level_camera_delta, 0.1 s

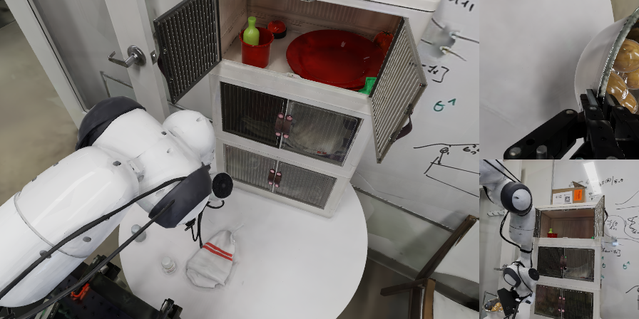R -210 973 608, -48 76 44, -56 -65 52, 9. Camera 1100, 0 80 60, 100 0 0

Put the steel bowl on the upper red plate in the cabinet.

R500503502501500500491
